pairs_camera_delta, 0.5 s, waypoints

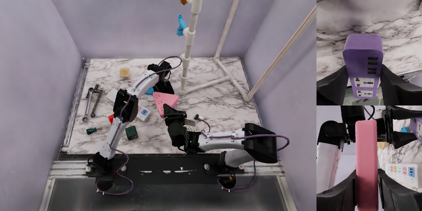R 46 13 854, -3 -82 57, 16 56 81, 30. L 58 -29 1045, 31 50 81, 92 -38 -11, 50. Camera 952, 0 -50 -87

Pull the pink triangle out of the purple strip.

R: position x=+86 y=-8 z=+18 rotation rx=-19.3 ry=+1.3 rz=+0.1 grip=-30 | L: position x=-8 y=+18 z=+29 rotation rx=+2.6 ry=-9.1 rz=+5.1 grip=-42
